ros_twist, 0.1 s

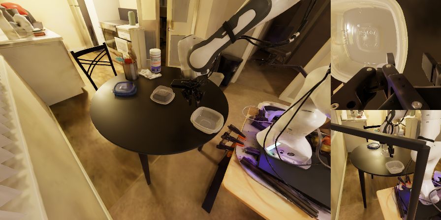R 432 94 113, -32 0 -95, 95 -1 -32, 40. Camera 252 612 555, 44 -58 -69, -79 -62 2

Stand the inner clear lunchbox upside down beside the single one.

twist: {linear: {x: -0.017, y: -0.003, z: -0.051}, angular: {x: 0.00, y: 0.00, z: 0.00}}
gripper: {position: 0.040}
